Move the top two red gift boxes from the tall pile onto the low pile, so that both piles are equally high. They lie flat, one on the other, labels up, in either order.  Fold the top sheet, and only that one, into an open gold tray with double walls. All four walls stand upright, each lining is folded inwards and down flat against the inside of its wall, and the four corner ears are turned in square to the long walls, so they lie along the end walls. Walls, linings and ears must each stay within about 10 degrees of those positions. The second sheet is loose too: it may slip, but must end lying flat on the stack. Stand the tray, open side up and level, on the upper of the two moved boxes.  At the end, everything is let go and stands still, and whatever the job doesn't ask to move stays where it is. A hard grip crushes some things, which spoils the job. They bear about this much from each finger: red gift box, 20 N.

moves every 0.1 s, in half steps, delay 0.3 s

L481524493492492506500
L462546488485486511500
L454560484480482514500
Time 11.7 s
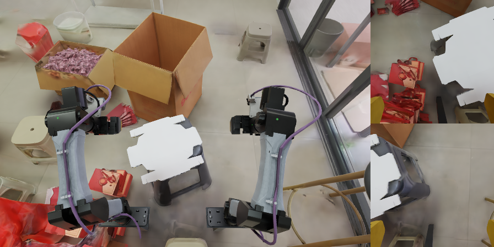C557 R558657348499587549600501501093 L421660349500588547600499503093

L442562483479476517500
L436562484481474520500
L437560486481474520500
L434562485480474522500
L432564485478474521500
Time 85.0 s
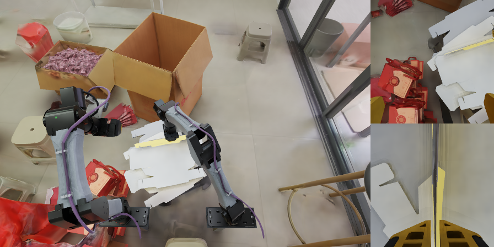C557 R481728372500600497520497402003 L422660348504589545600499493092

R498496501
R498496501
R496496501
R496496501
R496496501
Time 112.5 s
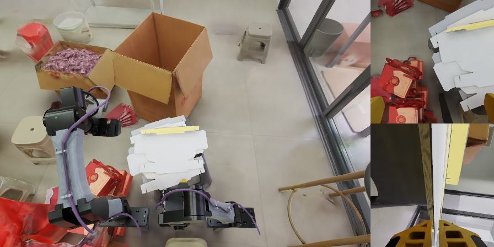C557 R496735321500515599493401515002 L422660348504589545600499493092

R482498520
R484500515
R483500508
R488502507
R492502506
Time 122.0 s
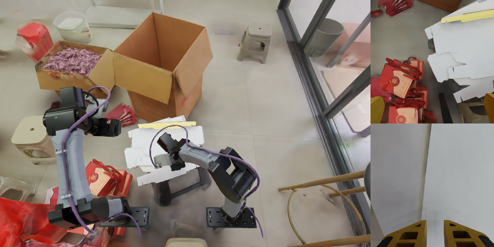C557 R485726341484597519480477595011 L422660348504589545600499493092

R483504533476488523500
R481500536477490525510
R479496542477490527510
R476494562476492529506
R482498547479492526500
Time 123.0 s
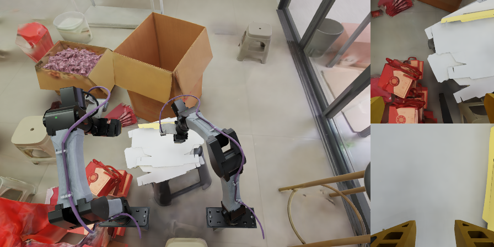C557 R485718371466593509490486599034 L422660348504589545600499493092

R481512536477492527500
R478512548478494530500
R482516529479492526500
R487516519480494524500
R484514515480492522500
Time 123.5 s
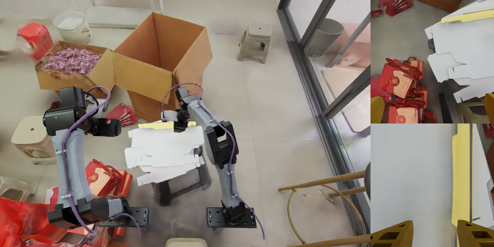C557 R483716387456590506494490599037 L422660348504589545600499493092

R482514516482492522500
R484518513482492522500
R488522505482492520500
R489520503482494520500
R487518503485494519500
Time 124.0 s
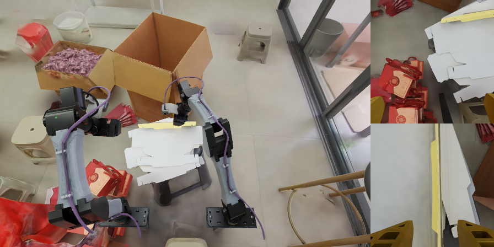C557 R483716394452588503495493600037 L422660348504589545600499493092

R486518505485494519500
R486520505485494519500
R489522501485494519500
R491522494485492519500
R490522489485492517500
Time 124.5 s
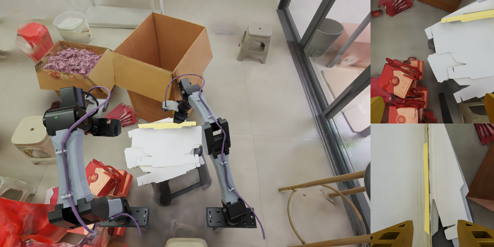C557 R482715398450587502496495600037 L422660348504589545600499493092

R488518489487492517500
R488518491489492518500
R488520491489492518500
R490518491490494516500
R489510493493496513500
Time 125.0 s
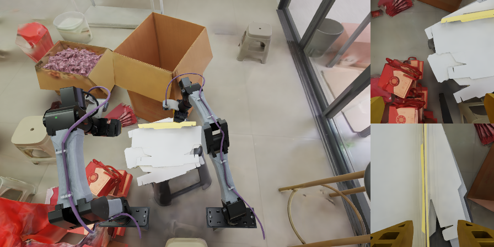C557 R482716398449586500496497600037 L422660348504589545600499493092

R489500493495496511500
R489492495498498508500
R493496496
R497498497
hold
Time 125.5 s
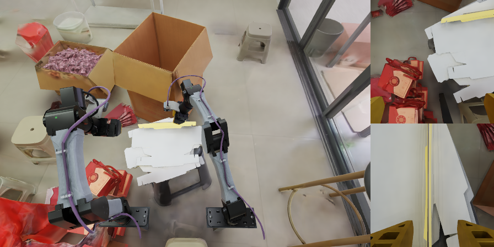C557 R482719398444583495493501600037 L422660348504589545600499493092

hold
hold
hold
R499496504
R499492506
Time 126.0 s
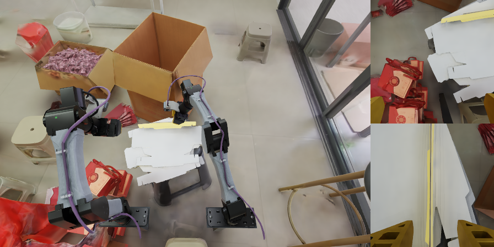C557 R481719397443582494493502600037 L422660348504589545600499493092

R500492506
R500492506
R501516504
R500540502
R500554498502500499492
R499544504506500501492
R499512514512500503487
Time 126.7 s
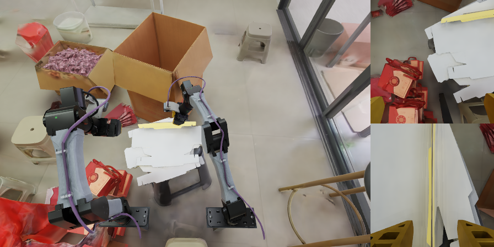C557 R482724396444582493493504600037 L422660348504589545600499493092

R498492518512500503491
R496480516512500503495
R497478512508500502500
R498478508508500502500
R499478506506500501500
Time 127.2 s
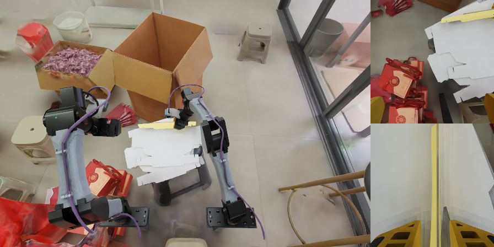C557 R482732395444582492493505600022 L422660348504589545600499493092

R499480506506500501488
R499482504504500501488
R500486502504500499493
R500494500
hold
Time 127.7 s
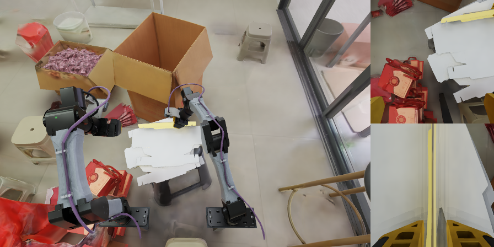C557 R482730396443582493493503600014 L422660348504589545600499493092

R504506499
R504508499499502498490
R502508499499500498490
R502504500
R502504500
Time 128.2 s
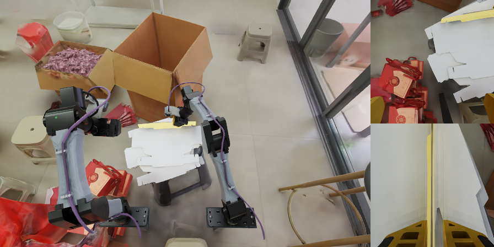C557 R481728396443582495493501600007 L422660348504589545600499493092

R502504500
hold
R502502499
R505502489500504500497
R505500479500506500497
R509502463498510500497
R509500457498512500497
R508500452500514500497
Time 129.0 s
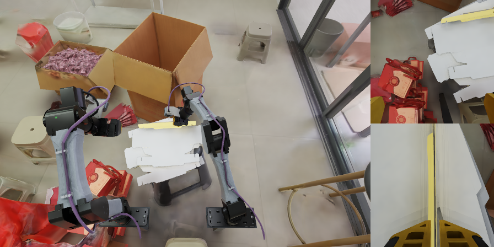C557 R482729396443582495493501600003 L422660348504589545600499493092

R504500452500516500497
R500500451501516502497
R498500452501514502497
R498500452501514502497
R497500454501514502497
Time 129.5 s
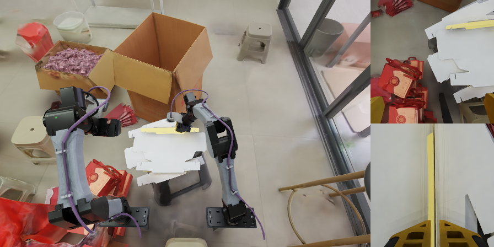C557 R486728385444583500502502600003 L422660348504589545600499493092

R498502452501514502497
R498500452501514502497
R498500450500516502497
R499500454500514502497
R498500468501512502497
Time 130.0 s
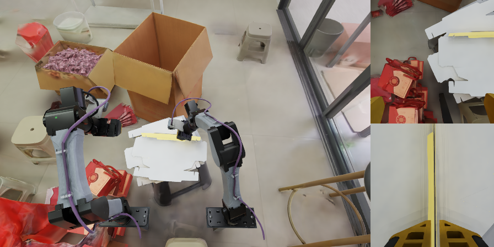C557 R487728375444583504509502600003 L422660348504589545600499493092

R496500476501510502497
R495500478501510502497
R496500476501508502497
R496500476501506502497
R494500484
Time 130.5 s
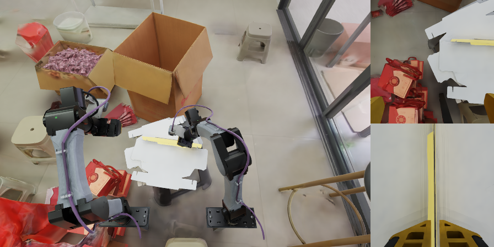C557 R489728367445583508516502599003 L422660348504589545600499493092

R495500486500504502497
R494500484500504502497
R495500480500506502497
R495500480
R495500486
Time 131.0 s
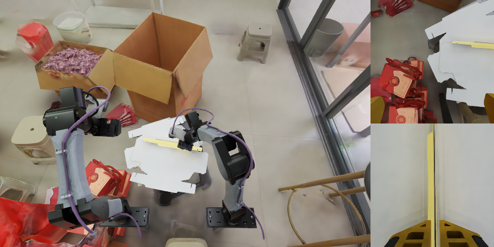C557 R489728363446583510520501598003 L422660348504589545600499493092

R493500494
R493500496
R493500496
R493500496
R495500497
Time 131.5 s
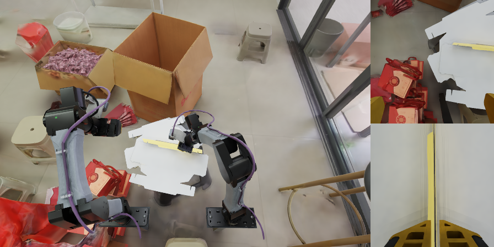C557 R489728361446583511521502598003 L422660348504589545600499493092

R497500497
hold
hold
hold
hold
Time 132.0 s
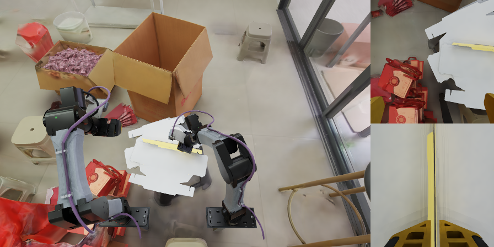C557 R489728361446583511522501598003 L422660348504589545600499493092

R498498500500500502514
R498498500500500502513
R498498500500498502510
hold
hold
hold
